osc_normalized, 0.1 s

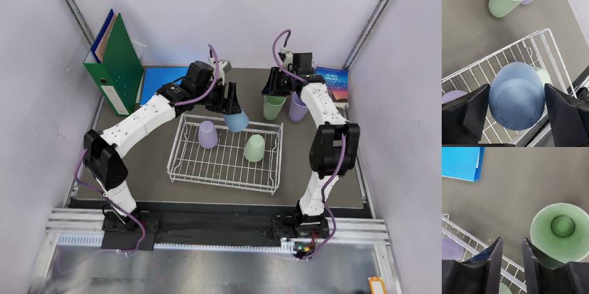R 478 -183 188, 59 49 -64, 28 -87 -41, 24. L 344 -43 259, 46 -68 -58, -51 -73 45, 67. Camera -191 -28 970, 47 2 -88, 3 -100 0

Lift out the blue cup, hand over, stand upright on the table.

[-0.015, 0.013, 0.067, 0.123, 0.023, -0.025, 0.41, 0.047, 0.026, 0.019, -0.130, 0.067, 0.064, 0.37]
